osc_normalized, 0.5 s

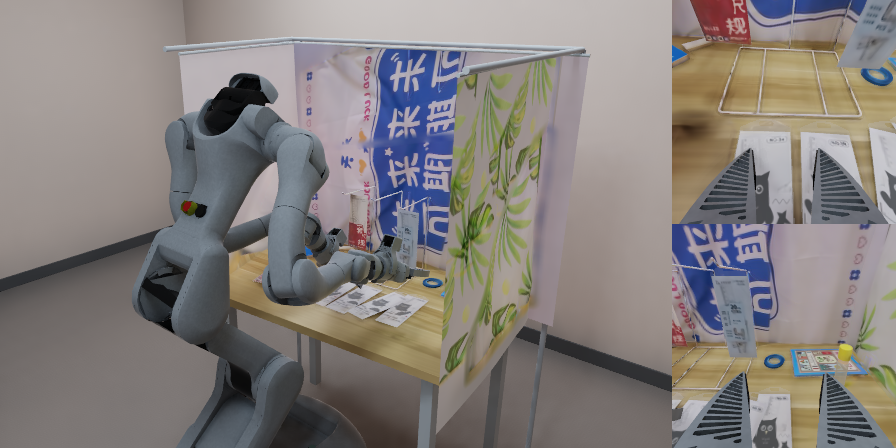R 439 -238 153, 92 9 -38, 9 -100 0, 96. L 453 22 24, 63 -1 -78, 7 -100 7, 79. Camera -992 -1146 915, 72 61 -34, 65 -76 0

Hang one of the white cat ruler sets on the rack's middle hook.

[0.000, 0.000, 0.000, 0.000, 0.000, 0.000, -0.62, -0.008, 0.120, 0.077, 0.075, -0.016, -0.003, -0.32]
